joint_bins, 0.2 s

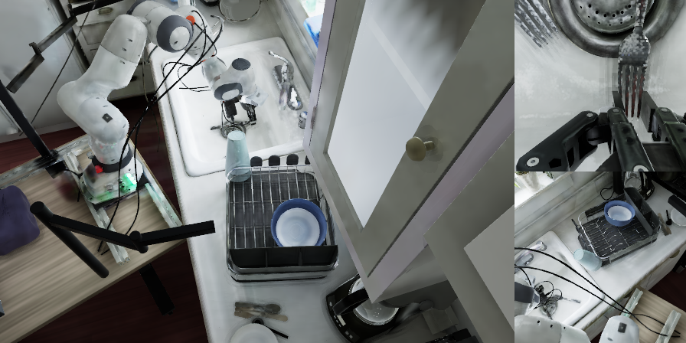R joints 15 49 -9 -116 21 171 11, 586 27 -160, 12 -3 -99, 38 93 2, 22. Camera -38 -923 1201, 30 44 -84, 82 -57 0

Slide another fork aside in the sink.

128 129 128 129 129 128 128 0
